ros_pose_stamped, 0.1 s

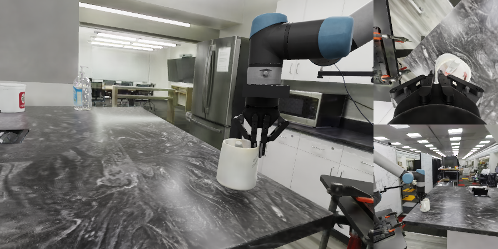R 425 -34 125, -6 0 -100, 100 2 -6, 7. Camera 464 529 283, 24 -95 -20, -96 -27 8
pose: {position: {x: 0.4248, y: -0.0337, z: 0.1253}, orientation: {x: -0.700, y: -0.714, z: 0.020, w: 0.023}}
gripper: {position: 0.0067}

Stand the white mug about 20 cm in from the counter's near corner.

pose: {position: {x: 0.3973, y: -0.0553, z: 0.1224}, orientation: {x: -0.546, y: -0.838, z: 0.024, w: 0.019}}
gripper: {position: 0.0001}
